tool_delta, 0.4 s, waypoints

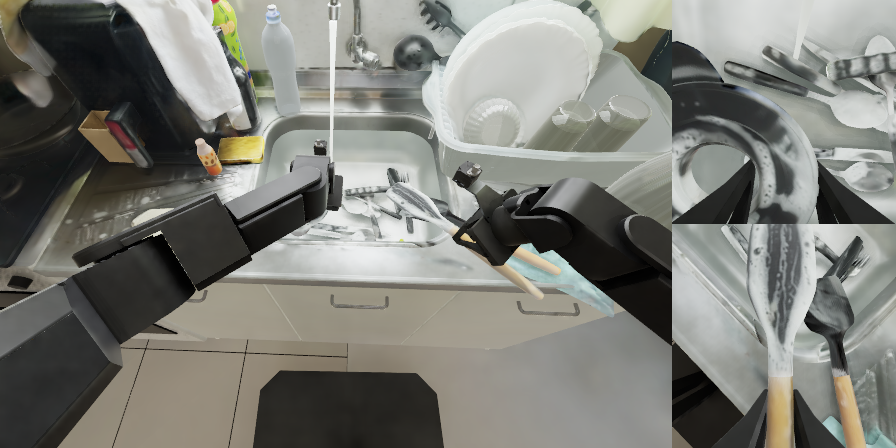R 206 443 235, -29 90 31, 73 0 68, 19. L -44 567 387, 1 96 27, 100 1 -7, 43. Base. Camera 649, -1 86 50, 100 1 0

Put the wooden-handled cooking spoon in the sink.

R508498504499500502481 L489498537501497499457 B500500500
